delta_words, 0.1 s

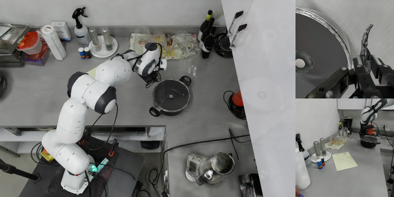R 31 1317 804, 4 100 -1, -63 3 78, 19. Camera 1474, 0 89 45, 100 0 0

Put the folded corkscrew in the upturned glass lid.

R right 25 up 17 near 29 tipleft 2 close 19
